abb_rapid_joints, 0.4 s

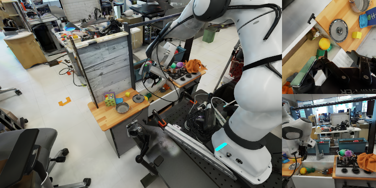R joints -18 50 12 -105 41 153 -7, 625 -17 99, 14 43 -89, 63 65 42, 67. Camera -15 472 781, 60 -40 -70, -56 -83 -1
MoveAbsJ [-18.3,50.3,11.8,-104.8,41.4,153.4,-7.1], vmax, fine, tool0;
g_MoveTo 66.8;

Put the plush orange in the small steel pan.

MoveAbsJ [-19.6,60.3,14.4,-97.7,43.3,156.6,-10.1], vmax, fine, tool0;
g_MoveTo 66.9;
